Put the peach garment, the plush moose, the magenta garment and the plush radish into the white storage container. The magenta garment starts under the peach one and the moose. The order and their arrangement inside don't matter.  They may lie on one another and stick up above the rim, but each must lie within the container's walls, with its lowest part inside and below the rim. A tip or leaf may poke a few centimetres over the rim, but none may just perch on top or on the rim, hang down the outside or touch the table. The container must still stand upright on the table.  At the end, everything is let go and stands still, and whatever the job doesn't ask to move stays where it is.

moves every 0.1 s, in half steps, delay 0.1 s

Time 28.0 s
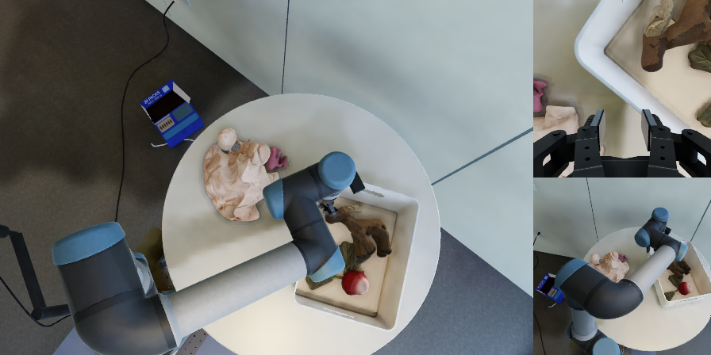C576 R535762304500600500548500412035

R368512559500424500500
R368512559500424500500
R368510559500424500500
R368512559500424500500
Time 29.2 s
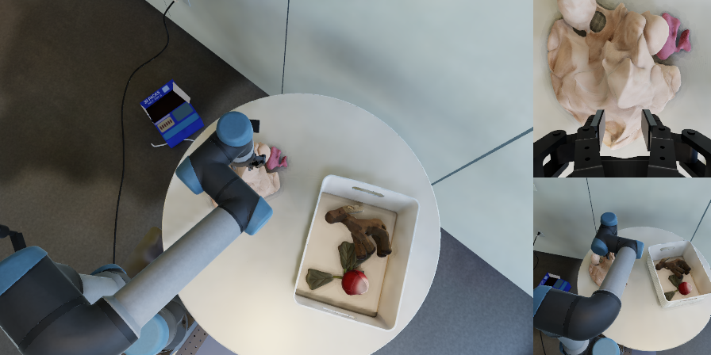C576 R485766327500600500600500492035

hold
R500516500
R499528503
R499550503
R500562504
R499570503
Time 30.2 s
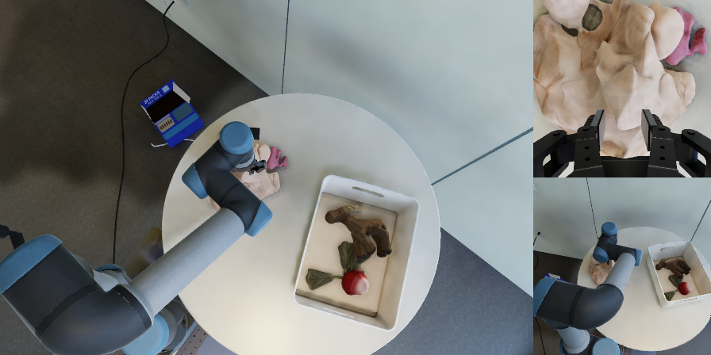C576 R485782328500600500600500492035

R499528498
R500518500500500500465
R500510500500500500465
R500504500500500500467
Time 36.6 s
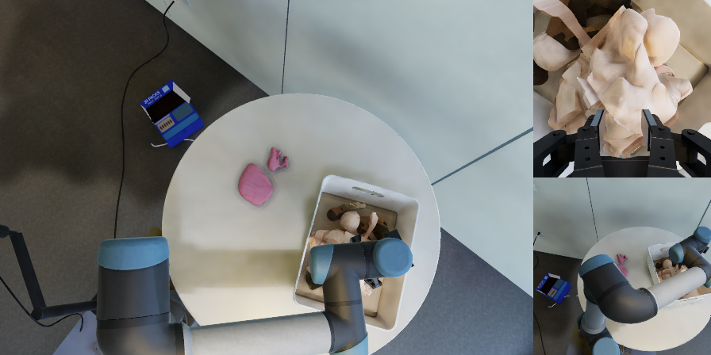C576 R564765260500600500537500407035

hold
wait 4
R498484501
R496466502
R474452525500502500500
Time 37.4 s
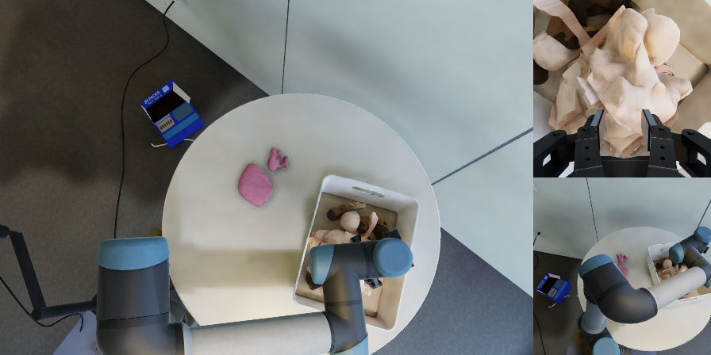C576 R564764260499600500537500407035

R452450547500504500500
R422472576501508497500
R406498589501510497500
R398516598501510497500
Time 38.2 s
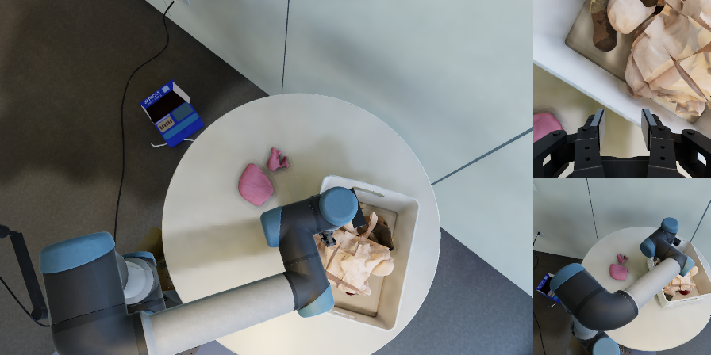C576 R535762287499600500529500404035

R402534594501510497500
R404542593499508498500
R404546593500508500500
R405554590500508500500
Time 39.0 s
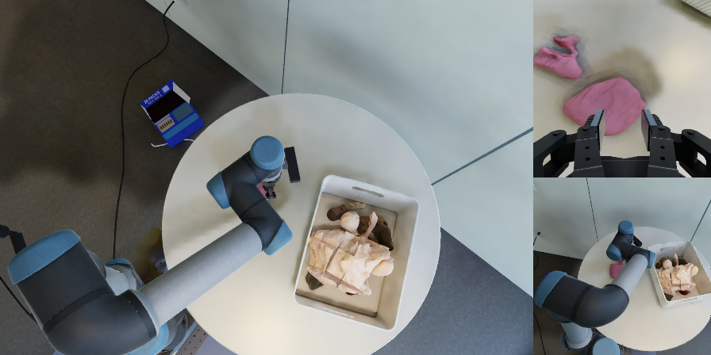C576 R501780319500600500517500402035

R462524535
R483510515
R492504506
hold
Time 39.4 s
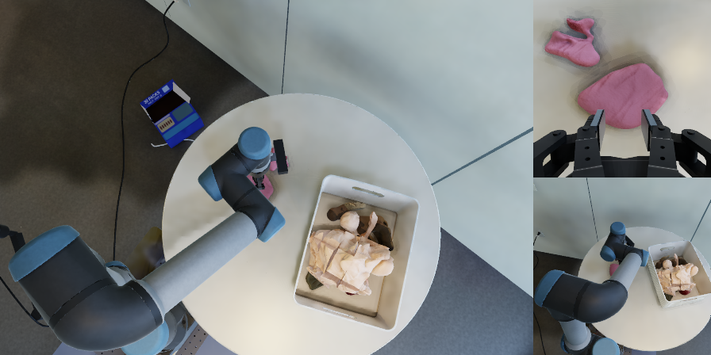C576 R496784325500600500516500401035

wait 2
R499512503
R501528506500502500500
R502554508
R503570510
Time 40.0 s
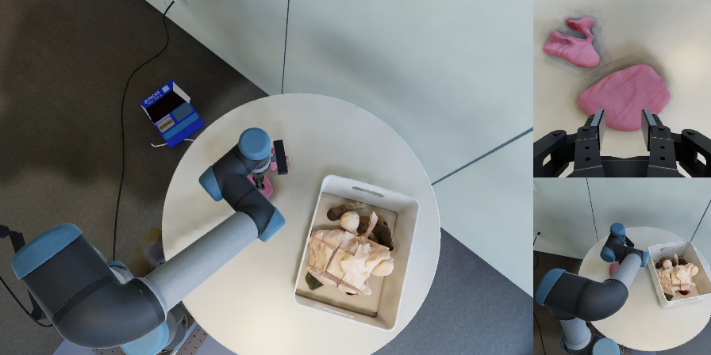C576 R496787326500600500515500401035

R501576506
R500572504
R498558501
R498548501
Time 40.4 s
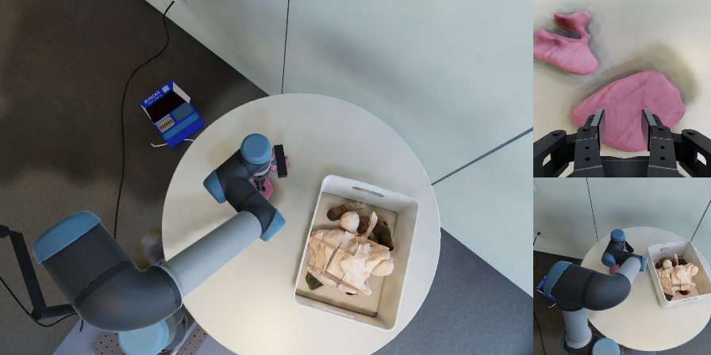C576 R496800327500600500515500401035

R500534500
R500528500
R500516500500502500465
R500508500500502500465
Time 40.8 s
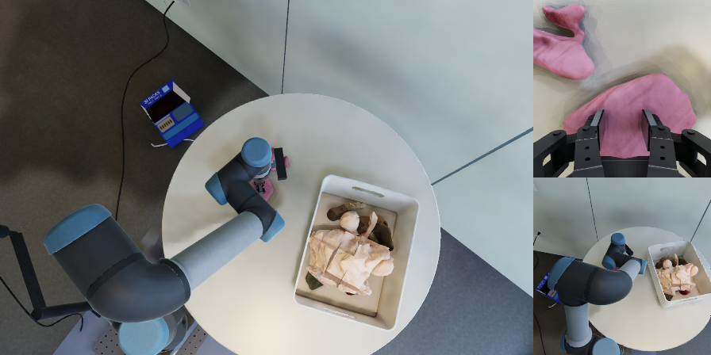C576 R496806327500600500515500401034

R500502500500502500468
R497502499500500500483
R497502499500500500490
R500502500500500500490
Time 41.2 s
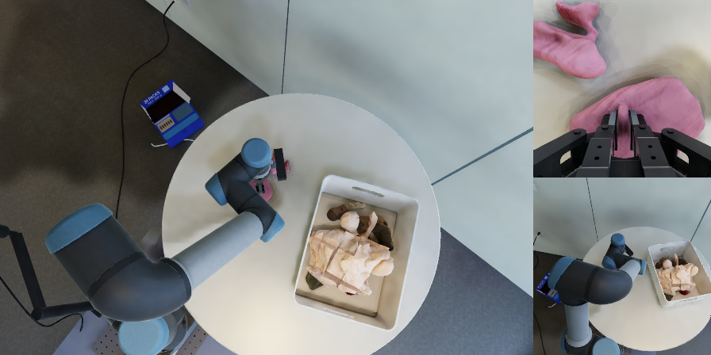C576 R496807327500600500514500401010

R500500500500500500490
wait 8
R500482500
R500466500
R501432502
R502410504
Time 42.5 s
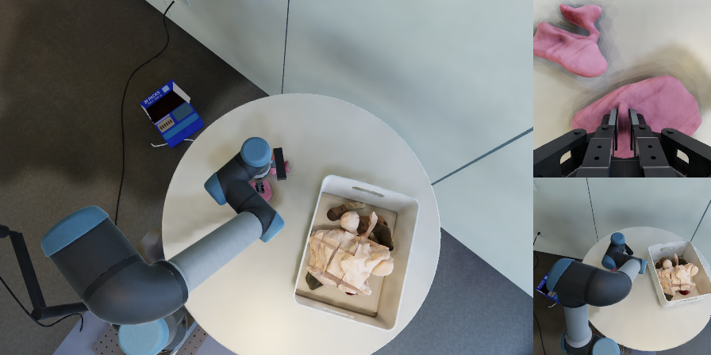C576 R496802326500600500514500401010

R504378503
R504366503
R504356503
R502358504
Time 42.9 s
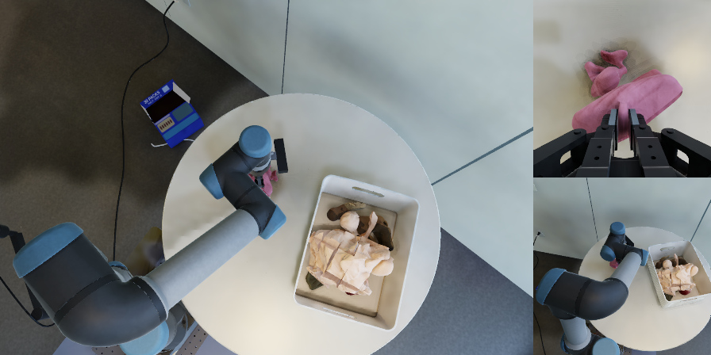C576 R496783326500600499514500401010

R501356502
R503356501
R514358497
R526360493
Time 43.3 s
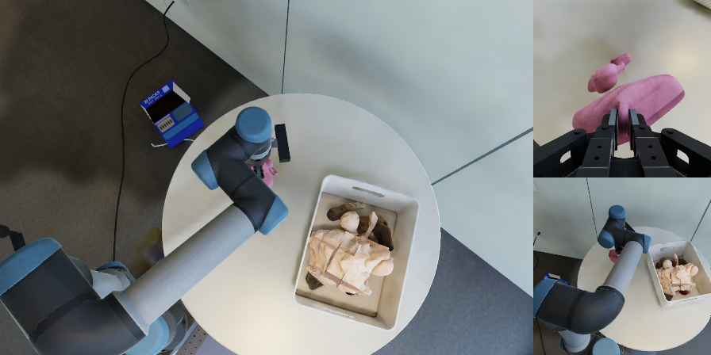C576 R496757326500600499514500401010

R557380479502514499490
R584398470502530499490
R611436458500544500490
R623464454500546500490
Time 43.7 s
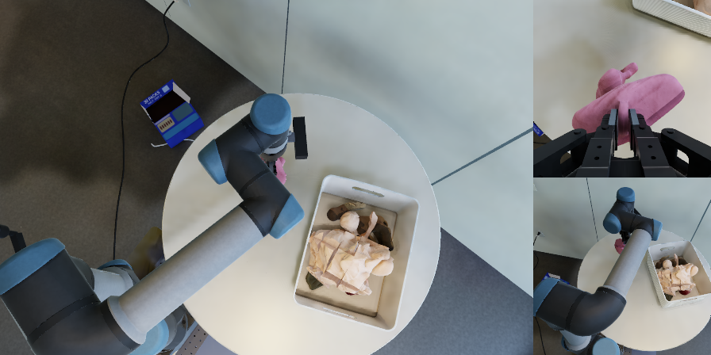C576 R509735322500600500499500400010

R630490451500546500490
R632496450500546500490
R633500452500546500490
R632500450500546500490
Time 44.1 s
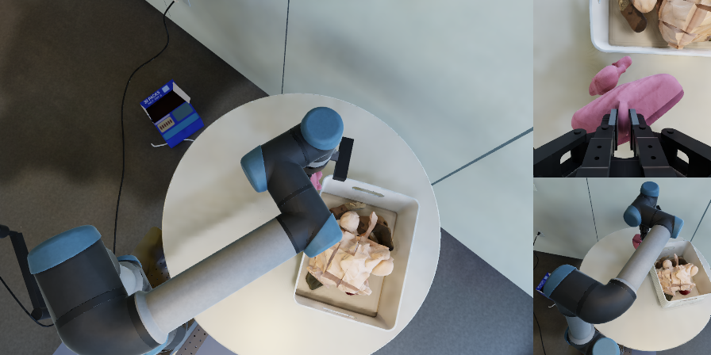C576 R533734312500600500470500405010

R632500450500546500490
R632500450500546500490
R634500451500544500490
R632500450500544500490
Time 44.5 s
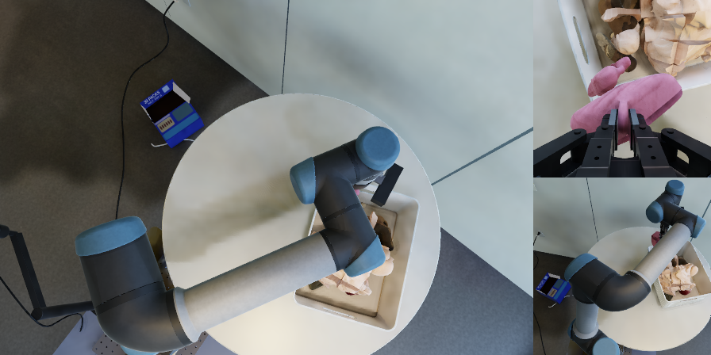C576 R554734304500600500447500415010

R632500450500544500490
R632500450500546500490
R626522453500544500490
R618544454500544500490
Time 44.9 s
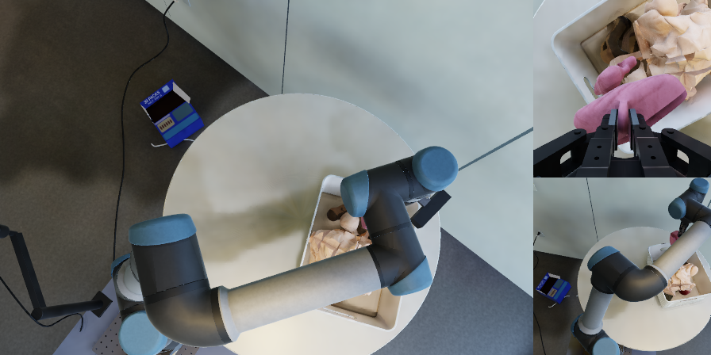C576 R578734295500600500425500434010

R575588470500526500490
R539616484500512500490
R509624495
R505610497
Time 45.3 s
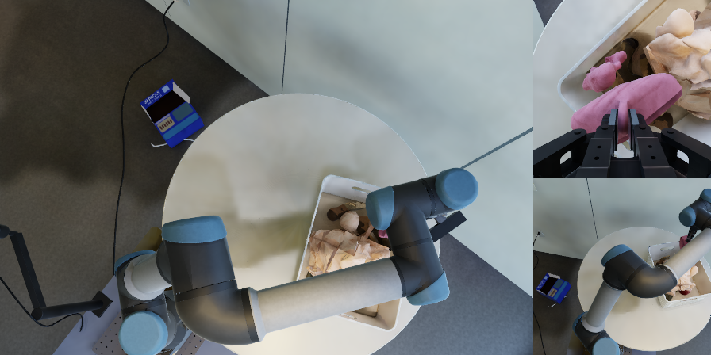C576 R590750290500600500416500446010

R504588498
R504574498
R504562498
R502562499
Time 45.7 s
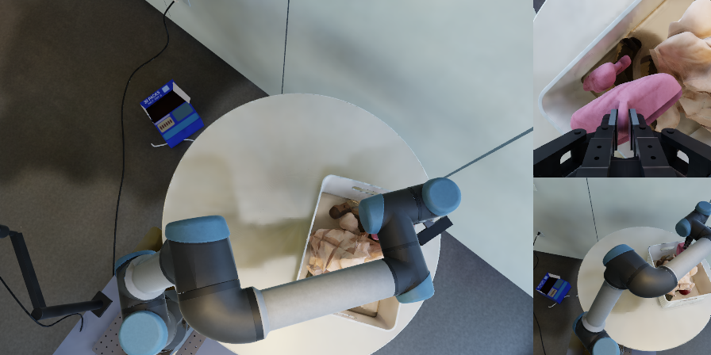C576 R590767290500600500416500446010

R502554499
R502546499
R502528499500500500525
R502516499500500500525
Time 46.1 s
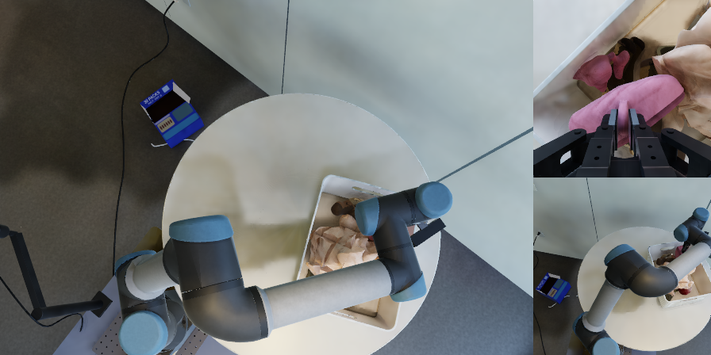C576 R591774290500600500416500446010

R499506498500500500525
R499504498500500500514
R499504498
hold
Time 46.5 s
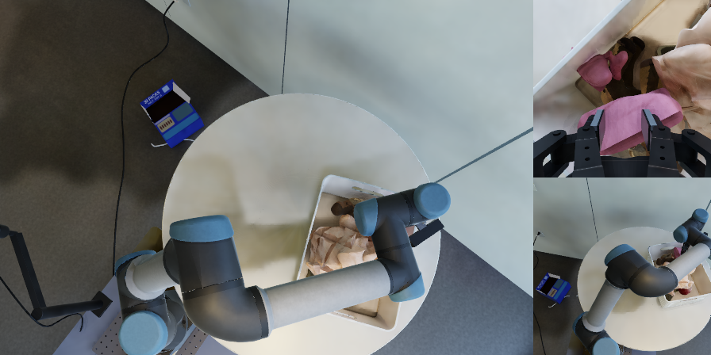C576 R590775290500600500416500446035

hold
hold
hold
hold
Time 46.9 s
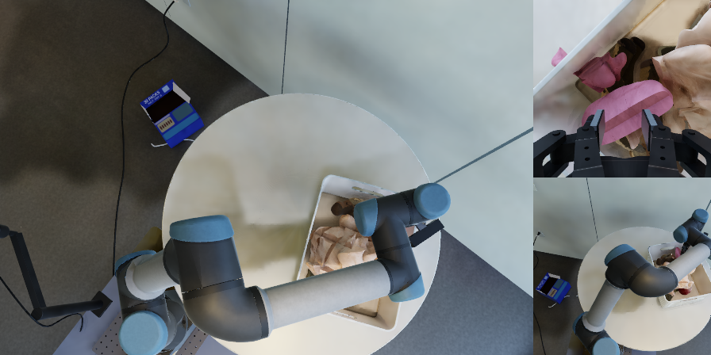C576 R590775290500600500416500446035

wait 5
R496504502500524500500
R495510503500546500500
R491512505500564500500
R492512506500562500500
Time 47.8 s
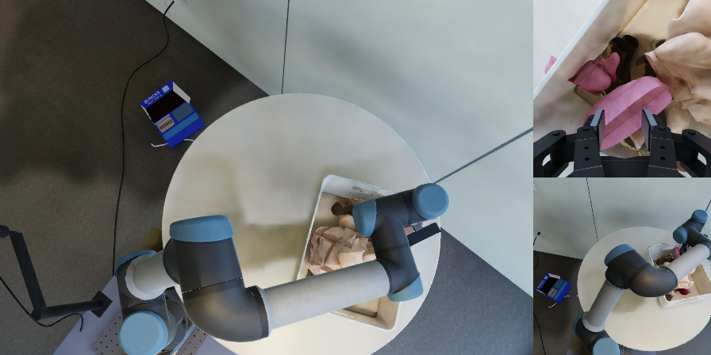C576 R590776290500600500407500462035

R490512507500564500500
R490510507500564500500
R488512508500562500500
R490510507500558500500
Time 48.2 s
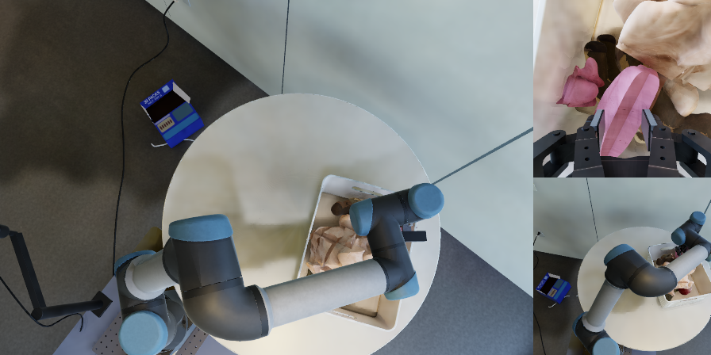C576 R588779291500600500400500502035

R494504505500536500500
R497498504500516500500
R497496504
R499496503
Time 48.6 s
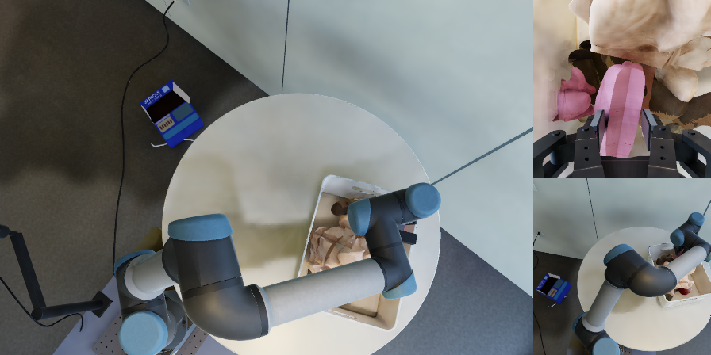C576 R587781291499600500403499523035

R499494503
R499494503
R499496503
hold
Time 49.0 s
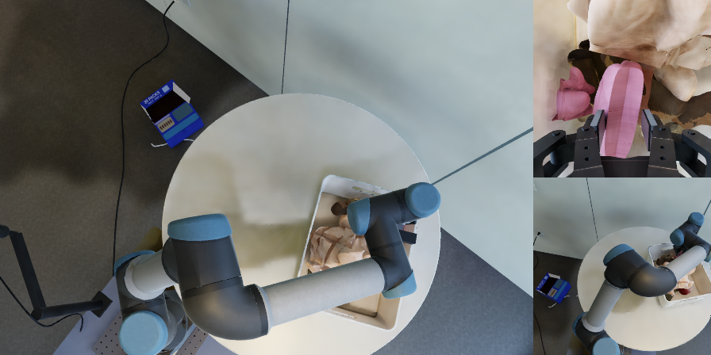C576 R587780292499600500403499523035

hold
hold
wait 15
R501506497
R501512493
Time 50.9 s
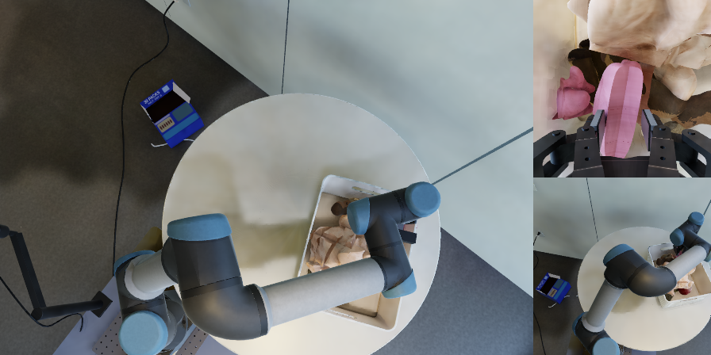C576 R587780292500600500403500523035

R499510494500500500465
R498508496500500500465
R499504498500500500467
R498506496500500500483
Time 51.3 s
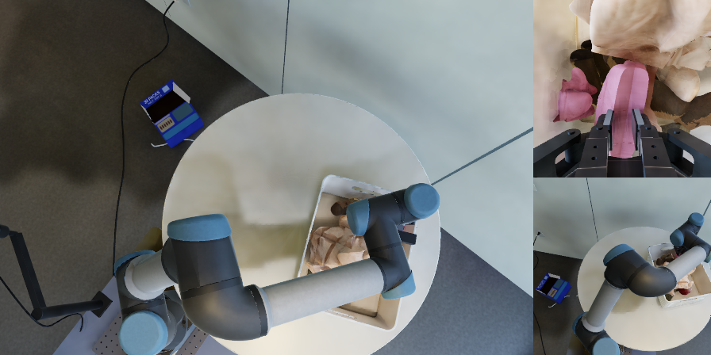C576 R588781291501600500403501523002

R496506497
R496506497
R497504499
R499504498
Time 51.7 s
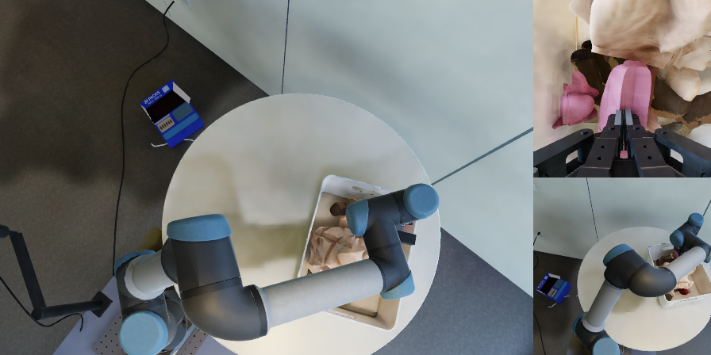C576 R587781291501600500403501523001

R499504498
R499504498
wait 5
R498502501501500502540
R498502501501500502540
R500502500500500500540
R502502499500500500540
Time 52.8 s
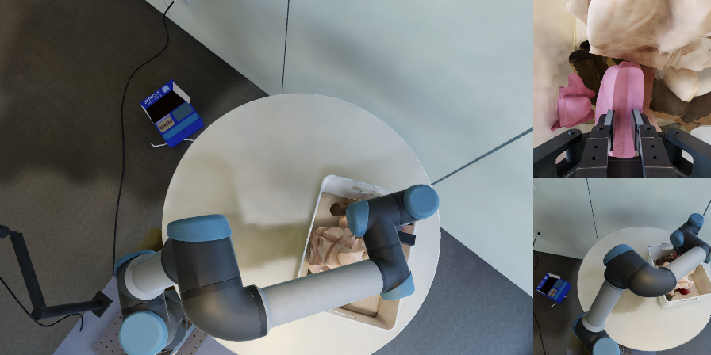C576 R587781291500600500403500523023

R502502499500500500535
R501500502500500500522
R501498502500500500509
hold
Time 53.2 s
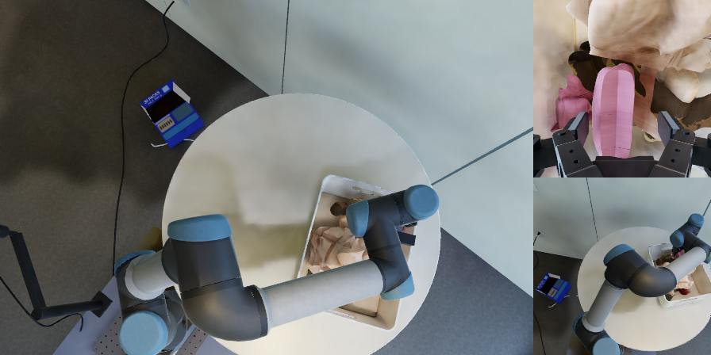C576 R587782291500600500403500523064

hold
hold
hold
hold
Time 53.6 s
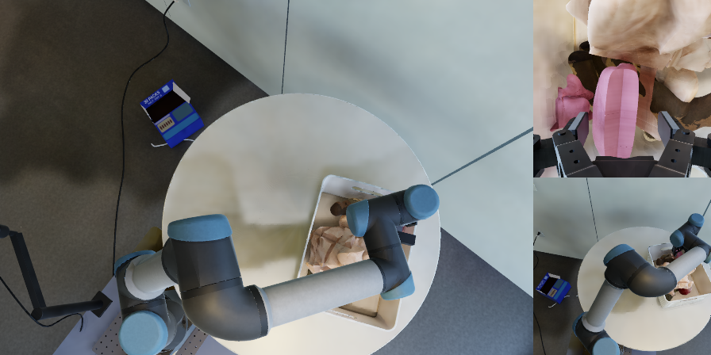C576 R587781291500600500403500523064

hold
hold
R501508502500502500500
R501516502500506500500
R502524504500508500500
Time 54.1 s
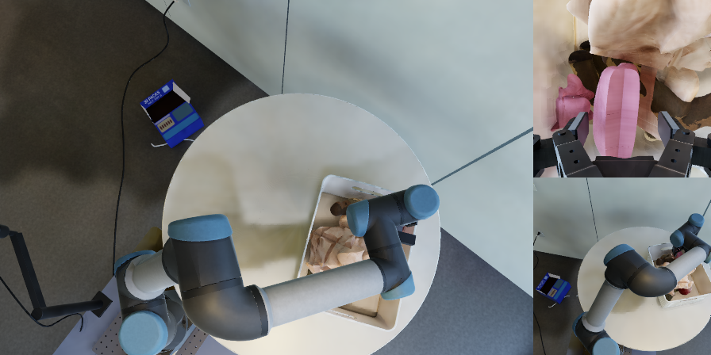C576 R587782291500600500403500524064

R499524503500508500500
R497524504500508500500
R497524504500508500500
R497516504498506501460
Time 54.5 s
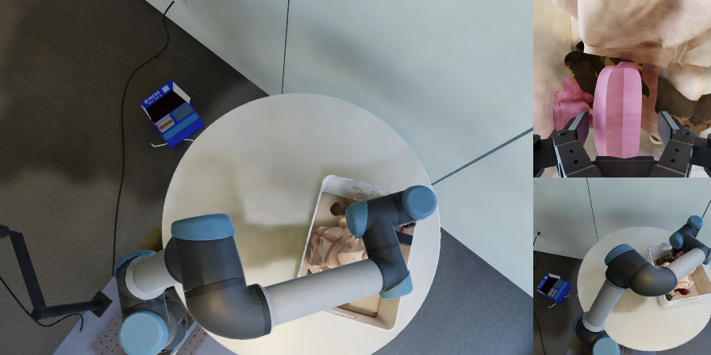C576 R588786292500600500405500530064

R496510502498502501460
R496504502500500500460
R498504501500500500460
R497502499500500500470
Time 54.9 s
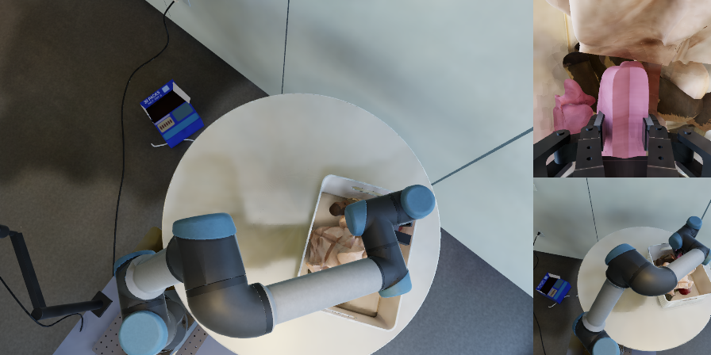C576 R588787292500600500405500531029

R496500500500500500472
R496500500500500500472
R498500501501500502472
hold
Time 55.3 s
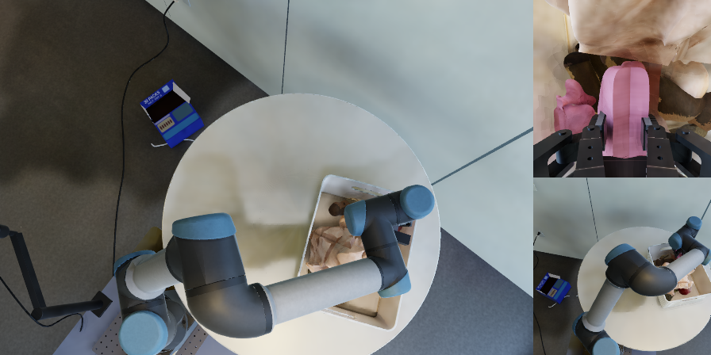C576 R588787292500600500405500531028

hold
hold
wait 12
R497484499
R496466500
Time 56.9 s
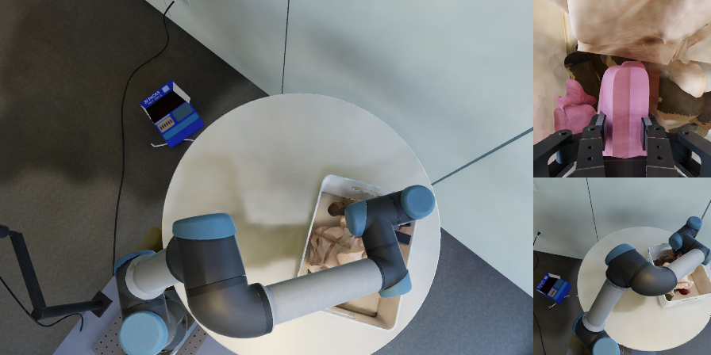C576 R587787292499600500405499531028

R486444503
R478430505
R456440511
R440458515
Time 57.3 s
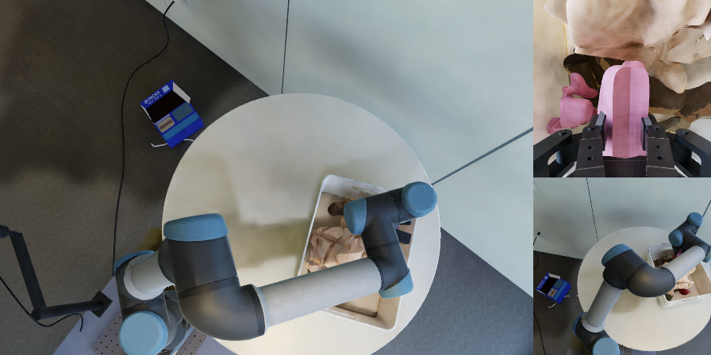C576 R584779292499600500405499531028

R432484517
R437496517
R455510512499496498490
R469518509499494498490
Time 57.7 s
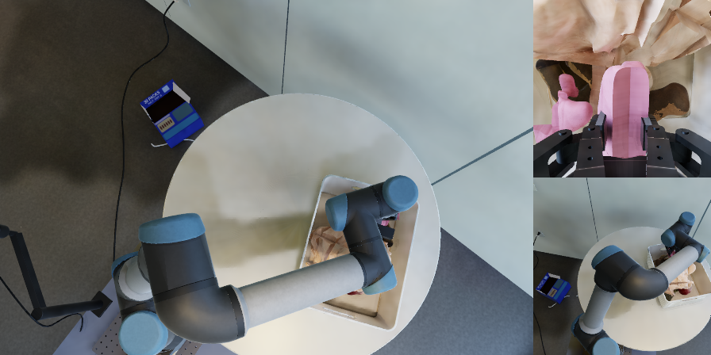C576 R572777295499600500405499531028

R485522506499494498490
R488524504501494497490
R496512502501496497537
R498506501500498500537
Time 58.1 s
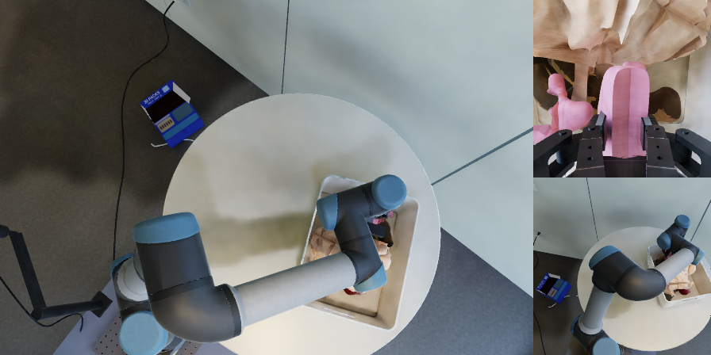C576 R569781296500600500404500527028

R501496502500500500537
R500496500500500500527
R500498500501500497513
hold
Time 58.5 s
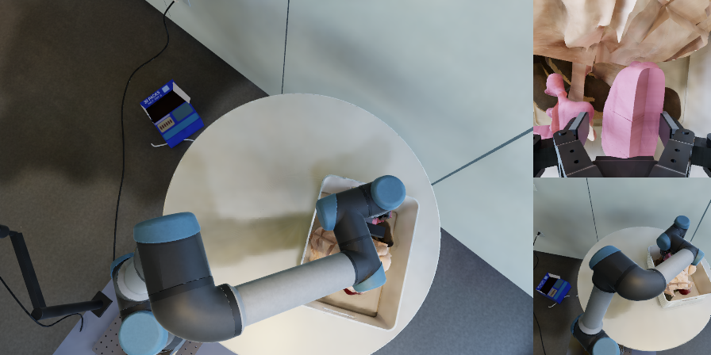C576 R569782296499600500404499527064

hold
hold
hold
hold
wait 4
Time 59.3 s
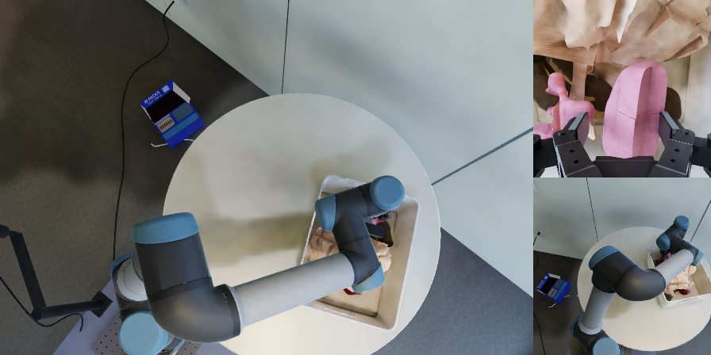C576 R569781296500600500404500527064

hold
hold
hold
hold
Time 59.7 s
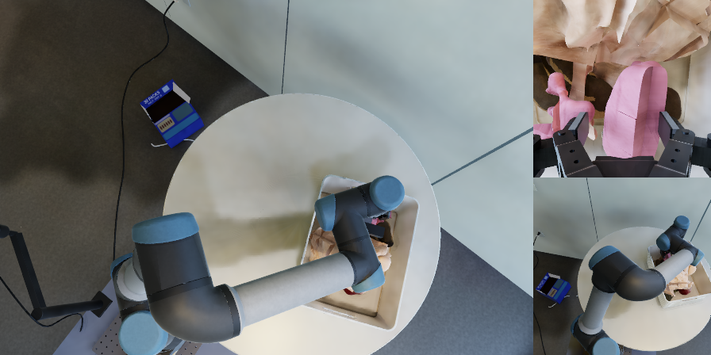C576 R569781296500600500404500527064

hold
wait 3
R500482500500500500521
R500466500500500500521
R501432502500500500519
